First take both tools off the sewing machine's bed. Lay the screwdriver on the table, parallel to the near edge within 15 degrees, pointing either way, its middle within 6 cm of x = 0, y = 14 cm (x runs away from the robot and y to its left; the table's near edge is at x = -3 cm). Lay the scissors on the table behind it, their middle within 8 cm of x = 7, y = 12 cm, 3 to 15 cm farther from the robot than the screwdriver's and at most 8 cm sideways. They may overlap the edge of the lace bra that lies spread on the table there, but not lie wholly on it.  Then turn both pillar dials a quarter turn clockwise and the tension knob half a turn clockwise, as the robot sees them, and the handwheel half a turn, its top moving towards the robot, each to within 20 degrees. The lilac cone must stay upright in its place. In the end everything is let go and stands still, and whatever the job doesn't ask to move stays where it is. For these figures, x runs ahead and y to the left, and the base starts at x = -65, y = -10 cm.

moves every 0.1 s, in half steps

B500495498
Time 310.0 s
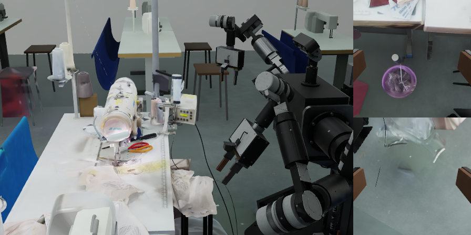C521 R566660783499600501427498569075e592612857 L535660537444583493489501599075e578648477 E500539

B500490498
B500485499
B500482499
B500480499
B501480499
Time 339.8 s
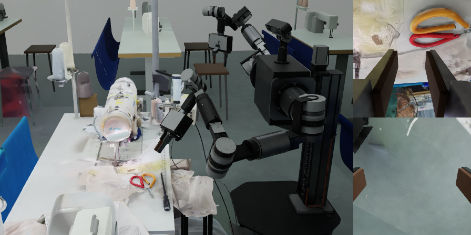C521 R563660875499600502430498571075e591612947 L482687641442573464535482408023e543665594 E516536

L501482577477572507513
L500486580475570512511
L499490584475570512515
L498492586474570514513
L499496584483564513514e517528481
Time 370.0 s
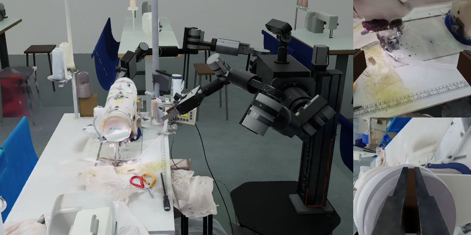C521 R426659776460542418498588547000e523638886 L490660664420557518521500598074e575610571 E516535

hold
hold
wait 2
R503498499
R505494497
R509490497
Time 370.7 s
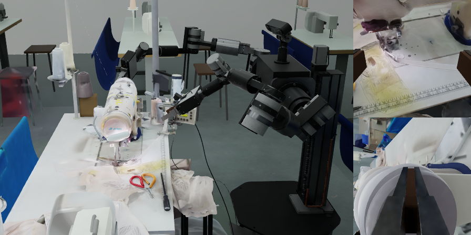C521 R426658776460542419498588547000e524637886 L489660665420557518521500598074e574610572 E516535

R513488498
R517486499
R519488500
R521492501
R522494499
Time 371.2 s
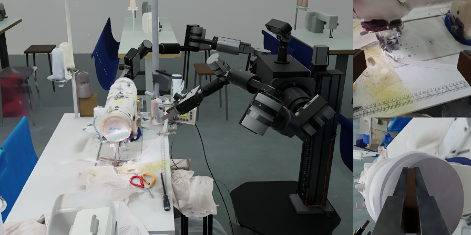C521 R431655777460542419498588547000e526634890 L489660665420557518521500598074e574610572 E516535

R522496499
R523498499
R523502499
R523504501
R519506500
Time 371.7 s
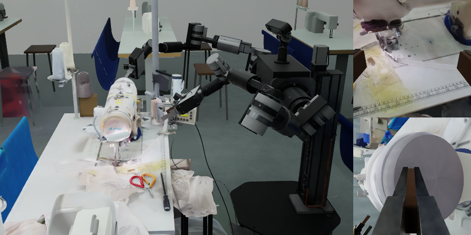C521 R436655777460542419498588547000e528633895 L489660665420557518521500598074e574610572 E516535

R515508499
R511506499
R506504500
R503502499
hold
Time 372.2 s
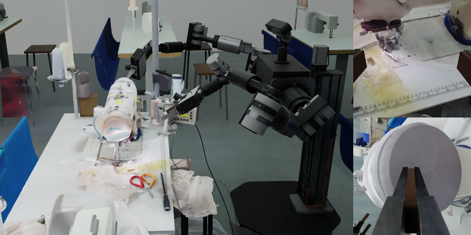C521 R438656777460542419498588547000e528632897 L489660665420557518522500598074e574610572 E516535

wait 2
R504504499
R508504501
R513508500
R517512499
R517518499
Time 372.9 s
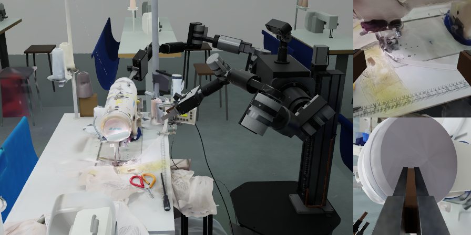C521 R441658777460542419498588547000e529633899 L489660665420557518522500598074e574610572 E516535

R515520501
R511524499
R509526499
R504526499
R502526501
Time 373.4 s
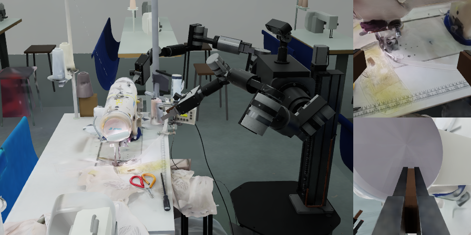C521 R443664777460542418498588547000e529635901 L489660665420557518522500598074e574610572 E516535

R498526499
R494526500
R494522500
R492518499
R494510498
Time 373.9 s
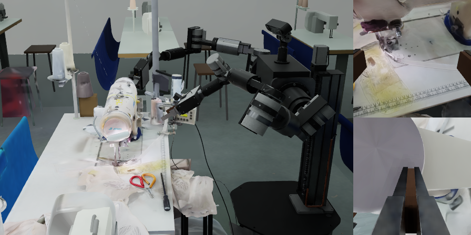C521 R442669777460542419498588547000e528639900 L489660665420557518521500598074e574610572 E516535

R498504499
R498502506
R500502513
R498500518
R497500520
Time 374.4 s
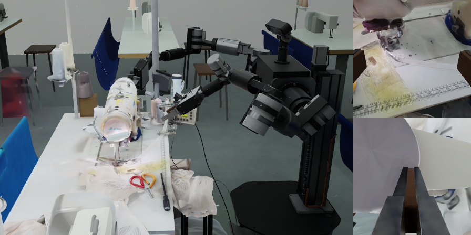C521 R442670779461542418498588547000e528640901 L490660664420557517521500598074e575610571 E516535

R498500512
R499500504
hold
hold
R500500506500500500514
R501500511500500500507
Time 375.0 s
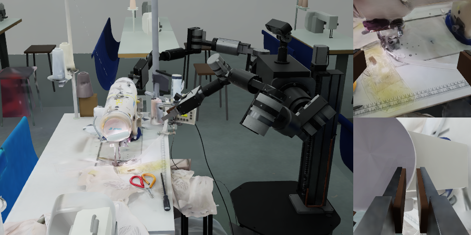C521 R441670780461542418498588547008e529640903 L490660664420557517521500598074e575610571 E516535

R497494520500500500510
R495490532500500500510
R492478544500500500523
R490468549500500500520
R488460553500500500525
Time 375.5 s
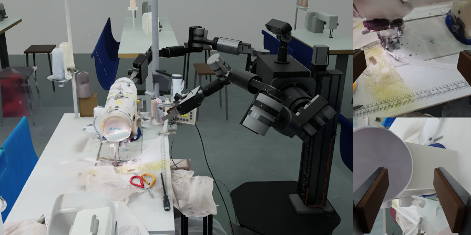C521 R440665791462543418498588547044e531639908 L490660664420557517521500598074e575610571 E516535

R486456554500500500520
R486458546499500502518
R489464539499500502513
R493476527500502500508
R495486515500502500505
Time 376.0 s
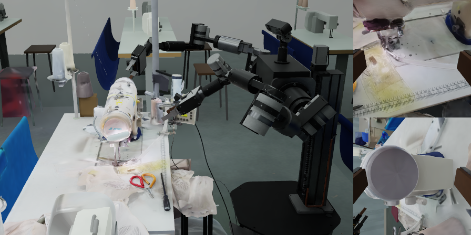C521 R437656801461543418498588547073e534636911 L490660664420557517521500598074e575610571 E516535

R497494508
hold
hold
hold
hold
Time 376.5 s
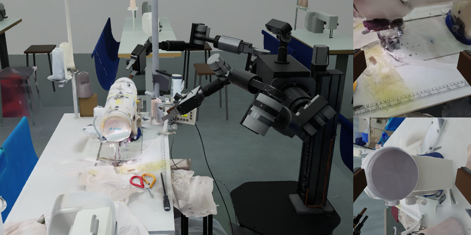C521 R437655802461543418498588547073e534636911 L490660664420557517521500598074e575610571 E516535

hold
hold
hold
hold
hold
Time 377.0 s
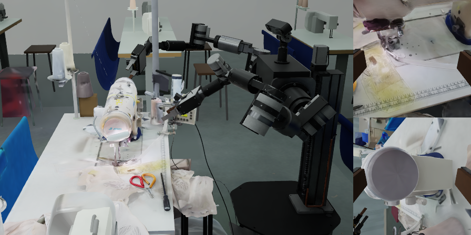C521 R437655802461543418498588547073e534636911 L490660664420557517521500598074e575610571 E516535

hold
hold
hold
hold
hold
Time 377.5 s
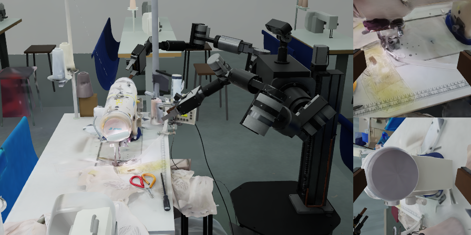C521 R437655802461543418498588547073e534636911 L490660664420557517521500598074e575610571 E516535

done
